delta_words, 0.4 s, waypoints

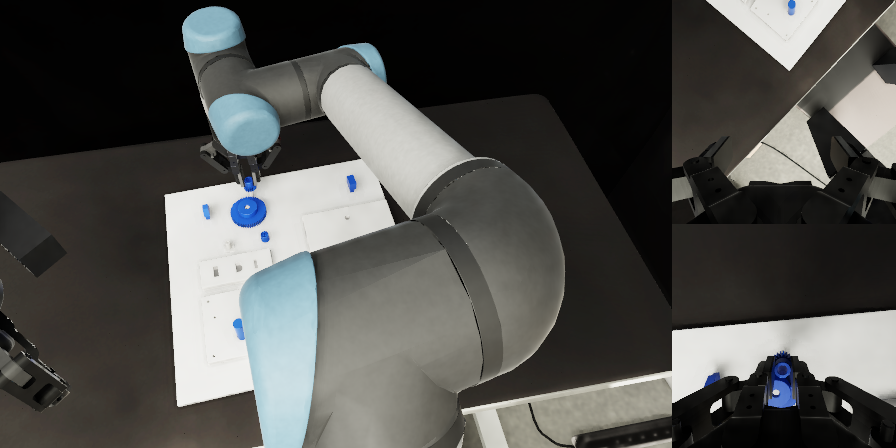R -158 694 582, 0 100 1, 99 -1 13, 14. L -278 447 165, -1 100 2, 79 2 -61, 85. Camera 756, -1 82 57, 100 1 0

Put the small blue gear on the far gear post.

R right 1 down 6 away 1 tipaway 0 close 14 L right 0
